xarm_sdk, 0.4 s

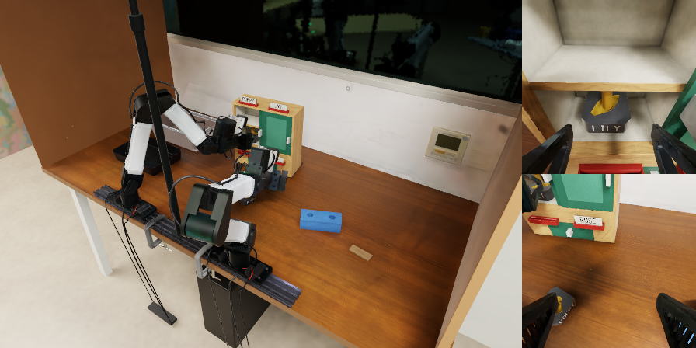R 280 -176 163, 84 23 -50, 26 -96 1, 92. L 472 69 159, 97 10 -24, 11 -99 3, 70. Camera -598 -742 901, 67 47 -57, 57 -82 -1
right.set_servo_cartesian([280.2, -175.9, 162.7, 179.1, -60.2, 16.1])
right.set_gripper_position(847)
left.set_servo_cartesian([472.0, 69.2, 158.7, 172.5, -76.1, 13.6])
left.set_gripper_position(643)

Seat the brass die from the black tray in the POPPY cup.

right.set_servo_cartesian([280.2, -176.0, 162.7, 179.3, -60.2, 15.9])
right.set_gripper_position(850)
left.set_servo_cartesian([433.9, 93.1, 137.7, 175.6, -68.5, 12.4])
left.set_gripper_position(636)
